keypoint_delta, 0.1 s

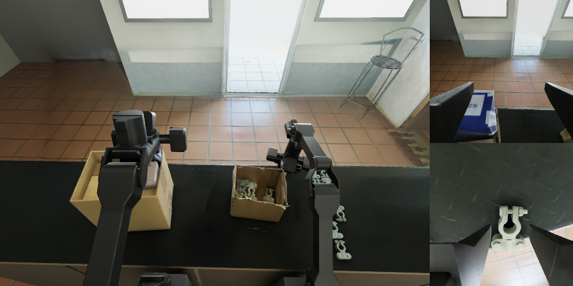R 312 769 548, 0 100 3, -94 -1 33, 44. L -171 415 433, 1 38 93, 100 1 -1, 86. Camera 797, -1 74 68, 100 1 0

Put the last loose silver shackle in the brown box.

R500511503476500505525501488 L500500500
